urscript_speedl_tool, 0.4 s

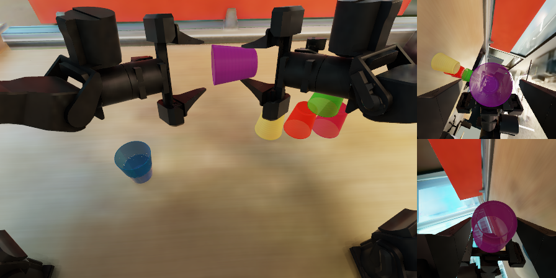R 75 236 385, -72 25 64, 5 95 -32, 57. L -18 239 373, 80 18 57, -4 -94 34, 86. Camera 465, 0 77 63, 100 0 0

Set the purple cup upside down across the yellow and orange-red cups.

speedl(in_tool([0.034, 0.004, -0.025, -0.34, 0.11, -0.53]), a=5) # right
rq_move(104) # right
speedl(in_tool([0.012, 0.000, -0.033, -0.04, 0.13, -0.01]), a=5) # left
rq_move(0) # left
